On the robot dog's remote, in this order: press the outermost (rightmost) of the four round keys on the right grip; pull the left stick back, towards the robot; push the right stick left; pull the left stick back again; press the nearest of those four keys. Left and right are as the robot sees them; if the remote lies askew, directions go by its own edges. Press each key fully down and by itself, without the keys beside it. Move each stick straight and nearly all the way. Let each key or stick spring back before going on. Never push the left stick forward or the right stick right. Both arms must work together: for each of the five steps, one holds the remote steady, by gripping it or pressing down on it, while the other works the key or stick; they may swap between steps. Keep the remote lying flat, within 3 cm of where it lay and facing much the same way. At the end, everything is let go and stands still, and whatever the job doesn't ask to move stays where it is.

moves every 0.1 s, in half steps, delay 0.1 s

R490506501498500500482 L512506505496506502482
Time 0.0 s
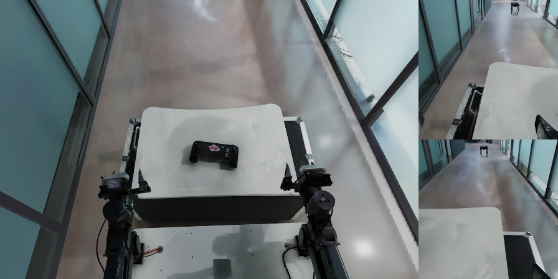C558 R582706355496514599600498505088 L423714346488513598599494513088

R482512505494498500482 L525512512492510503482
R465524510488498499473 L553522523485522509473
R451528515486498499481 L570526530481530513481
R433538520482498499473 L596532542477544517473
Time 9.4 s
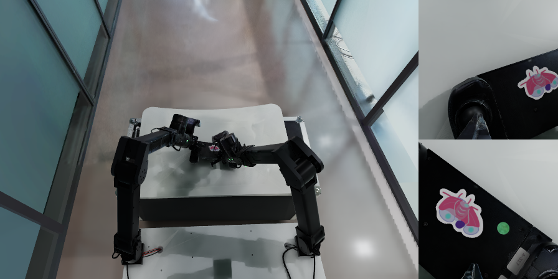C558 R513752393473582550586498551000 L482750398542584535588473460000

R518532475489500491500 L507482520
R509518487494500496500 L507478512
R504504494498500500500 L516476497504512502500
R498490504504502502500 L523478483510524505500
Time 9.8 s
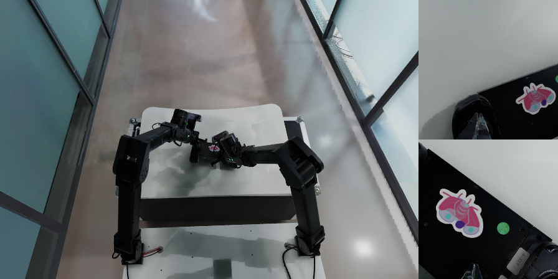C558 R513752393472582550586498551000 L484747400542584535586475456000

R508468499500510500500 L528488472516534507500
R520448493498518500500 L530496466520536507500
R551446485498526500500 L530510466522538507500
R574458477498528500500 L532514470522538507500
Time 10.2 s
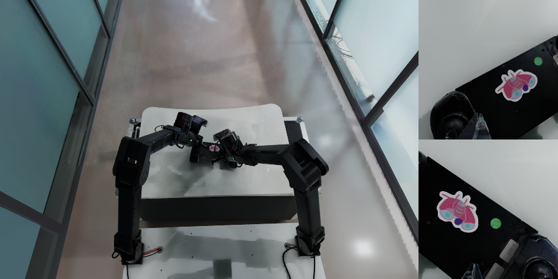C558 R516745391476582552590498544000 L488748395545583533577482439000

R587488481494530498500 L527516478522538505500
R588502498494530498500 L525516482522536505500
R563512520496526498500 L517516487518530505500
R538512538498520498500 L515516491514524503500
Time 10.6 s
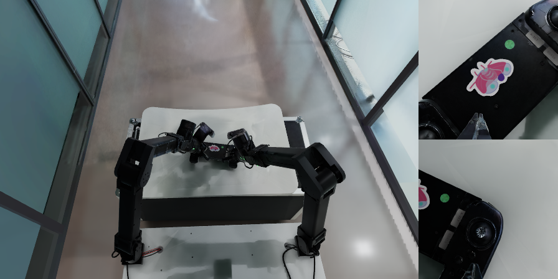C558 R532744391486584553596498528000 L492752392549581532563493422000

R510510537500514498500 L508514497508516503500
R498510526498510498500 L504510498506512500500
R495506510 L504504498504506500500
hold
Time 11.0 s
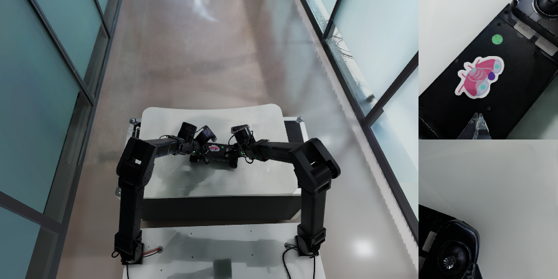C558 R533746396490584553597498522000 L493754392551580532557497418000

hold
hold
hold
hold
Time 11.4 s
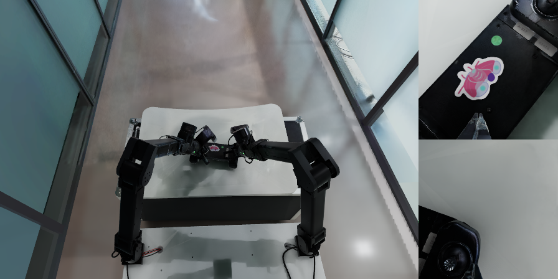C558 R533746396490584553598498521000 L493754392551580532557497418000

hold
hold
hold
R496502504 L498504498
R492504505500498500500 L498508496
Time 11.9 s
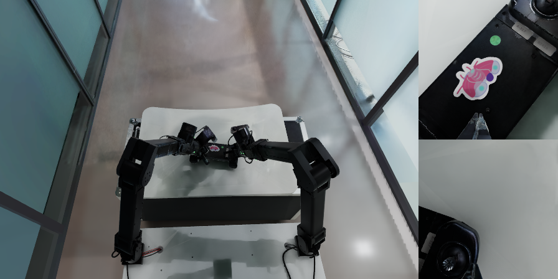C558 R533746396491584553598497521000 L493755392551580532556497417000

R488502505 L498512496498500500500
R486500503 L496514496498498502500
R482498503 L489524487492498505500
R480500501500498502500 L479536477485496511500
